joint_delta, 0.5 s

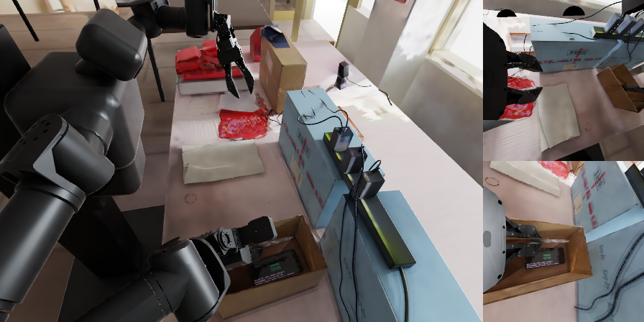R joints -111 -112 127 -138 -110 36 -25, 340 -289 103, 48 33 -81, 12 -94 -31, 10. L joints -110 85 -92 -135 24 38 -67, 399 230 280, 30 -34 -89, -92 14 -37, 43. Camera 242 -593 788, 12 68 -72, 98 -17 0

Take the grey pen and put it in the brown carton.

R508527559522547448523490 L500500500500500500500501
